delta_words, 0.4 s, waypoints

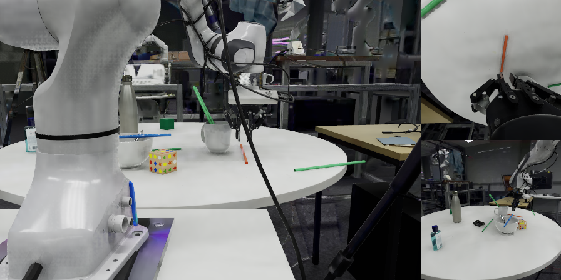R 105 200 1073, -1 97 22, -100 -2 2, 26. Camera 262, 0 19 98, 100 0 0

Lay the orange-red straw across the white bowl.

R right 3 down 6 away 5 tipnear 1 tipright 1 open 1
